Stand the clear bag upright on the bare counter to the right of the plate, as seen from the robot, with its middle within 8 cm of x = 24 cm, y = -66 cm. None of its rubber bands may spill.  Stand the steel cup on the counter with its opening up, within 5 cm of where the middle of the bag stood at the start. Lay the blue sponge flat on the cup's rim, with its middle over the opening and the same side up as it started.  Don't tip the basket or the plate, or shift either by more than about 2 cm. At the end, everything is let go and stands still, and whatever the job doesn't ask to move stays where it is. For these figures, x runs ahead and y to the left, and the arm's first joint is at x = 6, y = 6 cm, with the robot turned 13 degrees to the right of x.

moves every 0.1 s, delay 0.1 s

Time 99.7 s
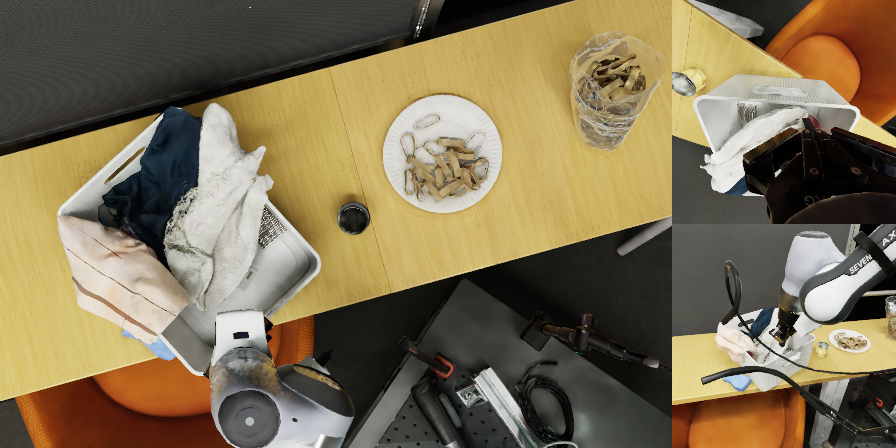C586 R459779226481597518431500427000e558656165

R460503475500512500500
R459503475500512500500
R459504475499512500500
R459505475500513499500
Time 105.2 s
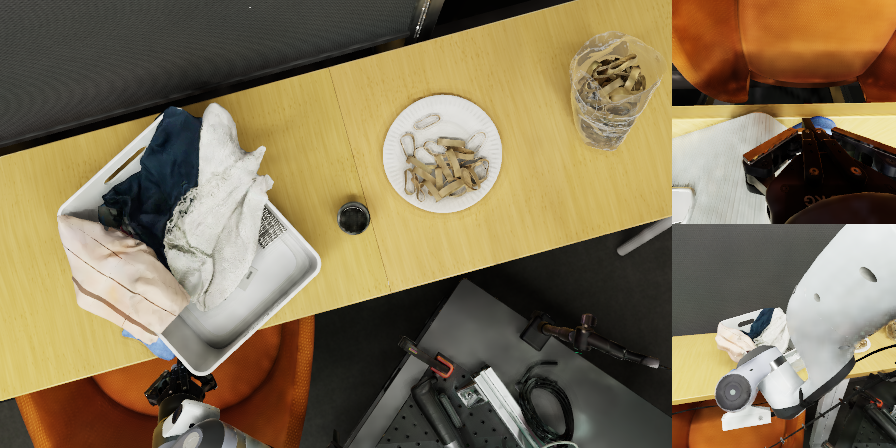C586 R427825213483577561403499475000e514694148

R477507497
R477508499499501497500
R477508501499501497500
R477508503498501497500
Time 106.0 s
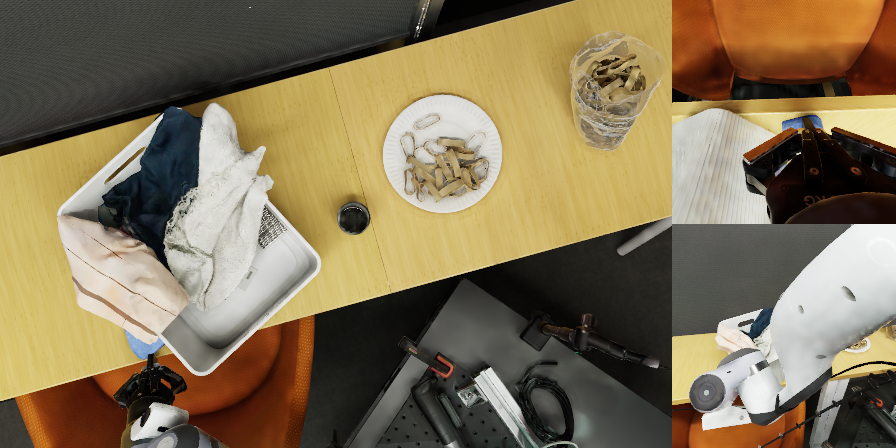C586 R413824212482576562403497475000e512701150

R482509500498501496500
R487498499498501497540
R493488499498502497540
R493478506498505497540
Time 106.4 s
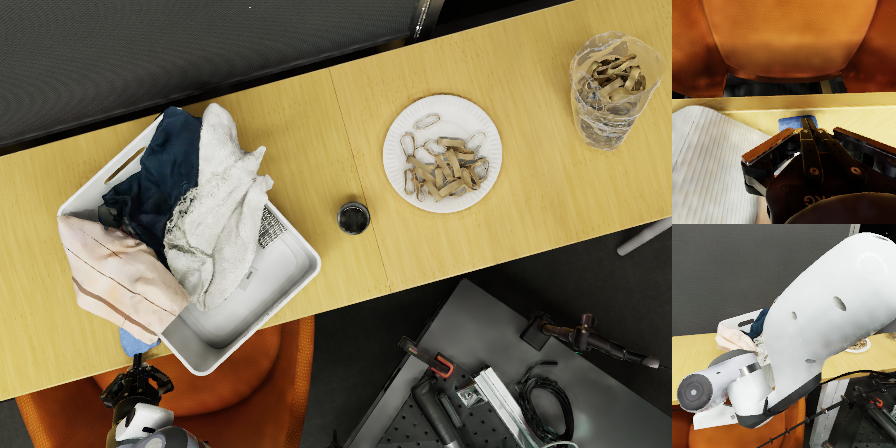C586 R407823212482576563403497475009e511705151

R493472512499508496540
R494474511498508496540
R496480509497507496540
R500491504496505496540
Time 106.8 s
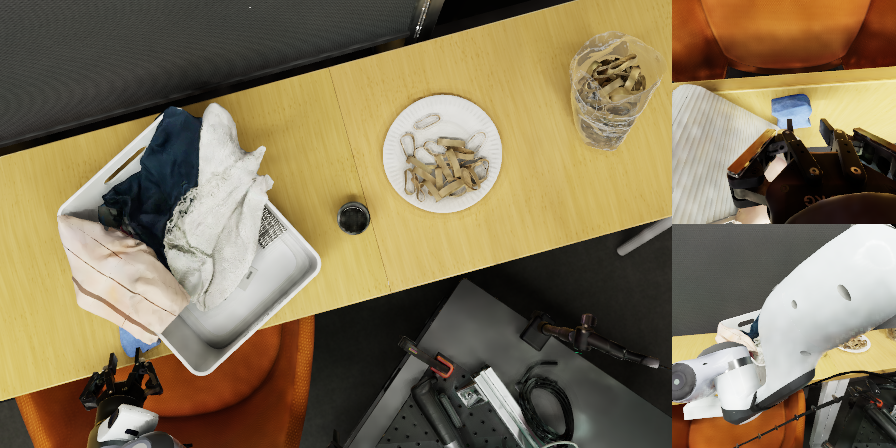C586 R403815215485574565402497480049e511704151

R504499502496503496535
R506504500496502496525
R506506499496502496516
R506506498496501496505
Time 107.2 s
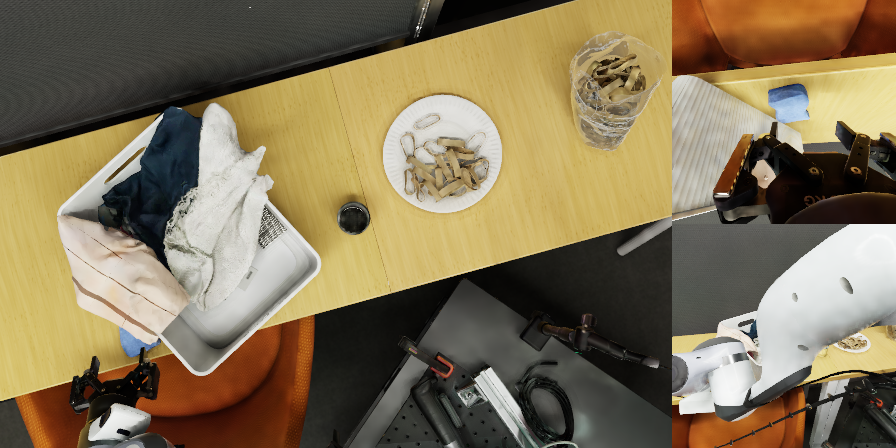C586 R402812217486574566402497483086e511704152

R506506498496501496500
R504504499497501497500
R503502500498500498500
hold
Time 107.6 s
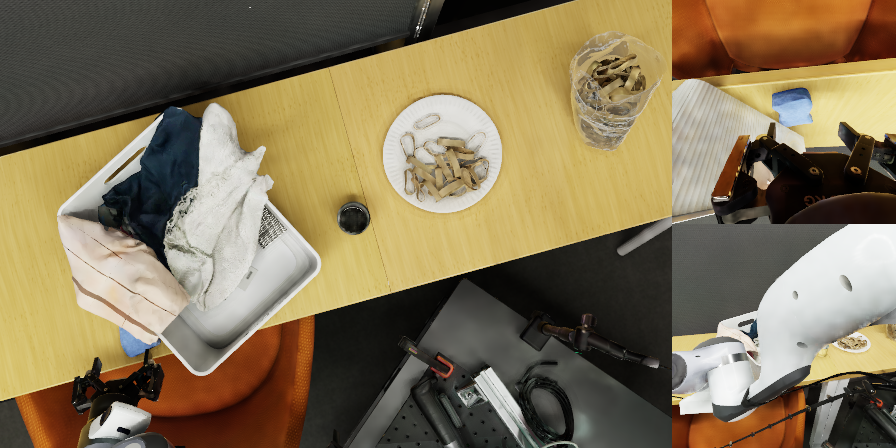C586 R404814216489576564401499484089e511704152

hold
hold
hold
hold
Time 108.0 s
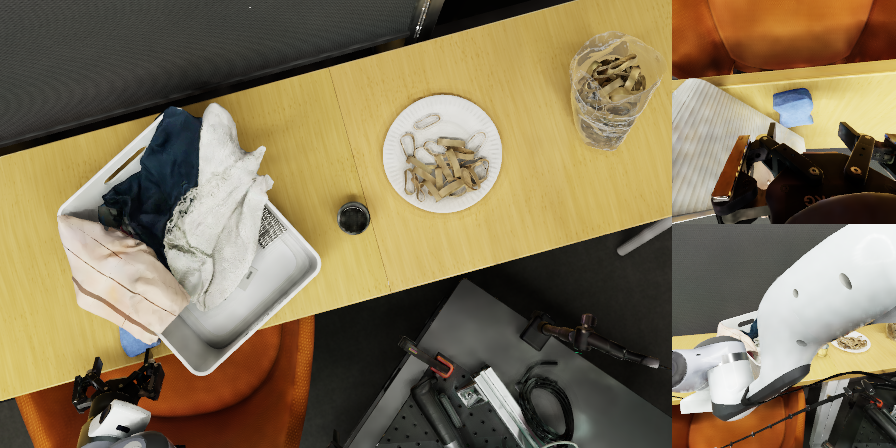C586 R404814216489577563401500484089e511705153

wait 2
R501503501500499500500
R502506502501497500500
R505515506502492500500
R507524510503488501500
R508530515503485501500
R509533517503485502500
R505529515502489502500
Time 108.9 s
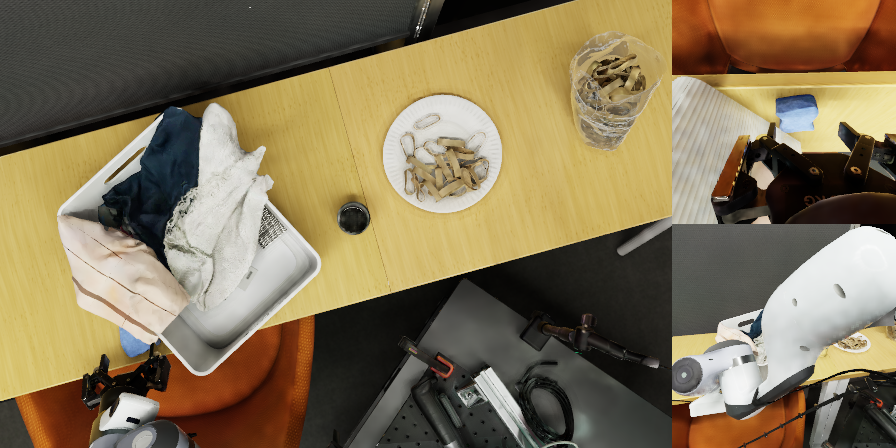C586 R405819219484576563403501474089e511706154

R501523513502493502500
R497517510501496503500
R493513508501497503500
R491510507501498503500
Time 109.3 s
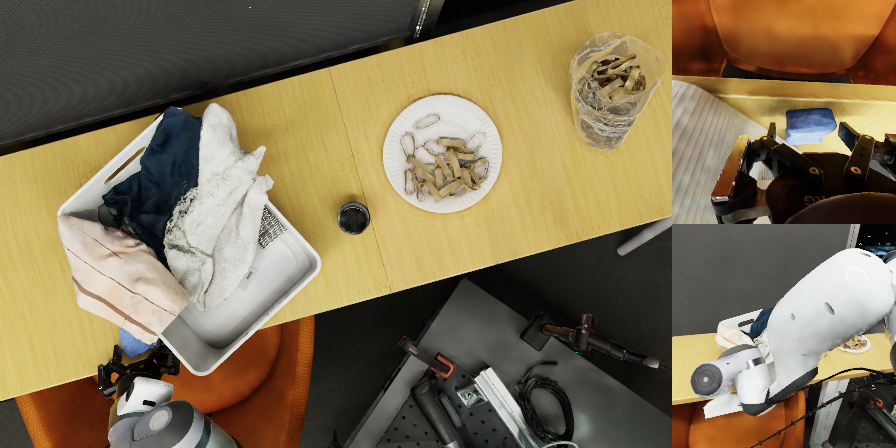C586 R408826222481576562405502469089e510709155

R491508507501498503500
R492507505501498503500
R493505504501498503500
R493504502501498503460
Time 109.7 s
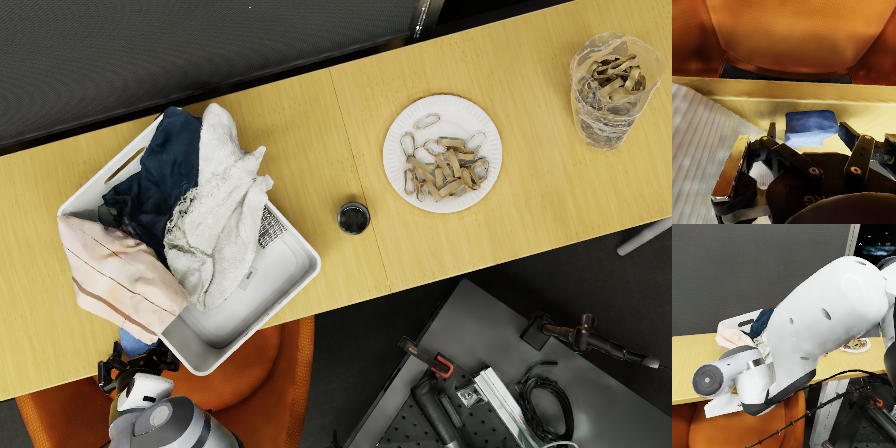C586 R407828224481576563405502469089e510711156

R494503502501498503460
R494503502501498503460
R495503502501498503460
R498503502501499502460
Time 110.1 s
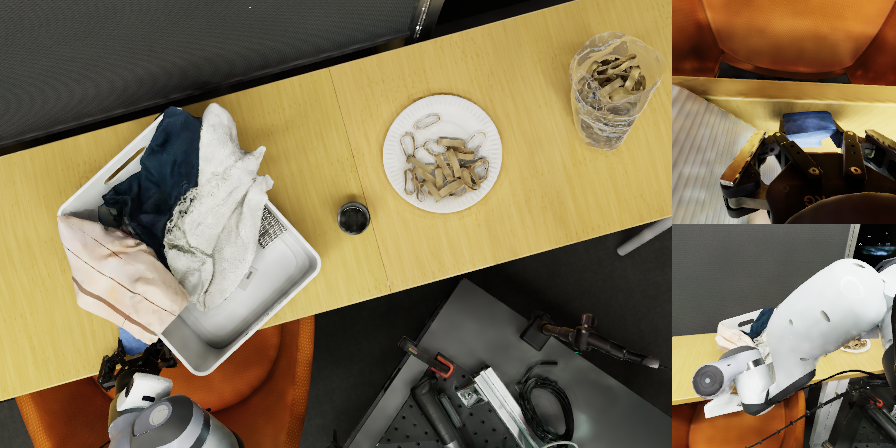C586 R406828224479575563406501467063e510712156

R499503501500500501460
R500503500500500500460
R501503499
R501501498
